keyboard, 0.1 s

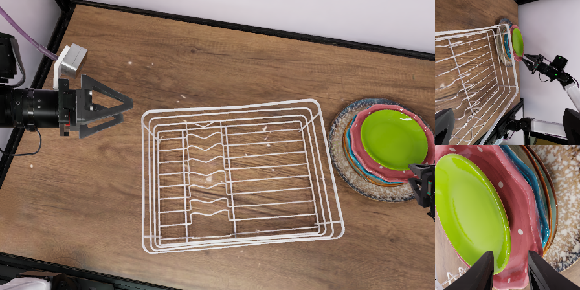R 421 651 149, -12 82 56, 14 57 -81, 27. L -159 467 211, 90 41 15, 43 -89 -13, 87. Camera 758, 0 95 31, 100 0 0

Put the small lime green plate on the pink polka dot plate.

R> a3 r19 s9 z33
